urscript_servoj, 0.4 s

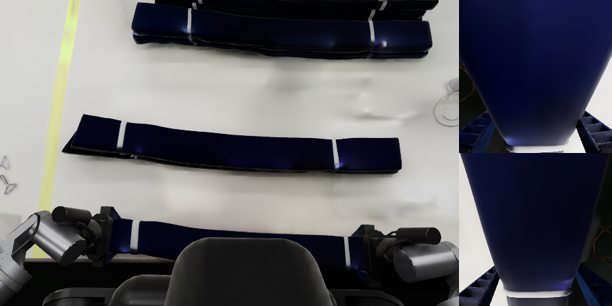R joints 40 -63 -7 -124 -64 63 9, 95 -381 23, 0 9 -100, -100 -2 0, 96. L joints 25 73 -11 -129 58 62 -30, 138 332 24, -1 -9 -100, 100 -4 0, 96. Camera 159 -9 1003, 24 0 -97, 1 -100 0
servoj([0.6993, -1.1031, -0.1230, -2.1670, -1.1148, 1.0966, 0.1623]) # right
rq_move(19) # right
servoj([0.4298, 1.2704, -0.1882, -2.2497, 1.0118, 1.0898, -0.5203]) # left
rq_move(19) # left

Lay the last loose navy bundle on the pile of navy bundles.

servoj([0.7032, -1.1195, -0.1487, -2.1849, -1.1351, 1.1116, 0.1727]) # right
rq_move(121) # right
servoj([0.4322, 1.2928, -0.1615, -2.2647, 1.0382, 1.0973, -0.5269]) # left
rq_move(119) # left
